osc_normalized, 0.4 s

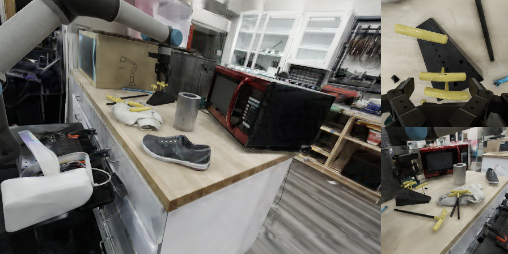R 725 338 131, 4 -2 -100, -6 100 -2, 85. Camera 136 -660 325, 62 69 -37, 78 -60 19

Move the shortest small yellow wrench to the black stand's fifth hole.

[0.001, 0.001, -0.002, 0.000, 0.000, 0.000, -1.00]
